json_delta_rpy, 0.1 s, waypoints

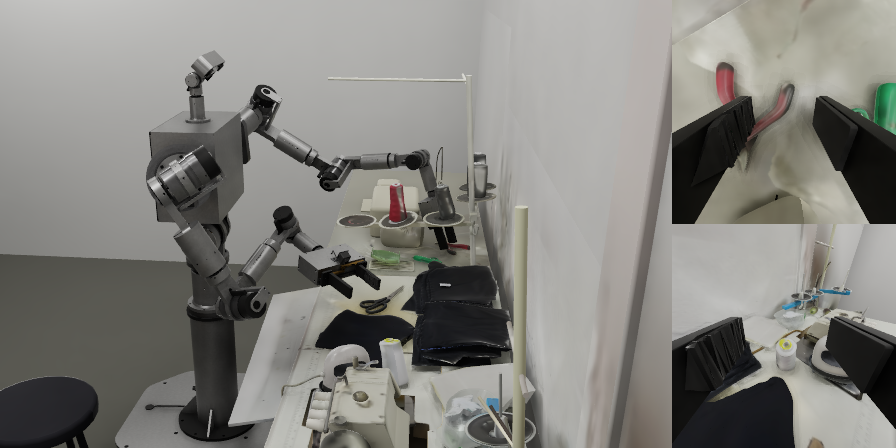R 416 -353 186, 67 -73 -14, -73 -68 3, 72. L 653 337 37, 32 -15 -94, -47 -88 -3, 54. Camera 512 -1836 884, -10 93 -34, 99 10 0

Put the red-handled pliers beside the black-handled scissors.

{"right": {"position": {"x": 0.2, "y": -0.4, "z": 0.3}, "rotation": {"roll": -0.1, "pitch": 0.4, "yaw": -0.1}}, "left": {"position": {"x": 10.6, "y": -3.8, "z": -11.7}, "rotation": {"roll": -1.6, "pitch": -1.9, "yaw": -0.8}, "grip": 0.68}}
